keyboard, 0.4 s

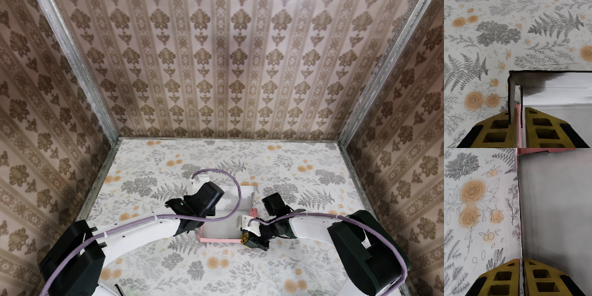R 77 830 313, -71 71 -4, 6 11 99, 1. L -71 726 421, 1 70 72, 100 0 -2, 2. Camera 856, 0 74 67, 100 0 0

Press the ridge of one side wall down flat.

R> r1 w1 e1 x1 L> x2
